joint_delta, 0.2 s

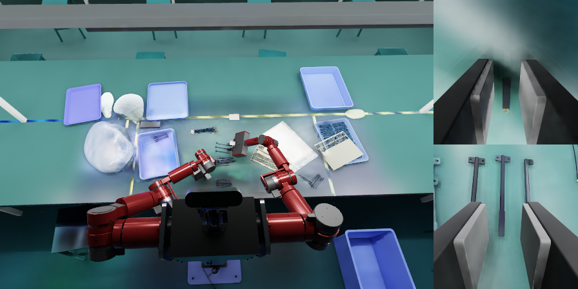R joints 158 -104 81 5 -137 53 -84, 571 -117 42, 26 60 -75, 96 -21 16, 22. L joints -121 -124 144 -46 -12 89 85, 387 43 15, -6 -6 -100, -58 82 -1, 18. Camera -139 6 1376, 48 -3 -88, -4 -100 1

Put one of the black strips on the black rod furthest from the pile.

R500500500500500500500501 L500500500500500500500502
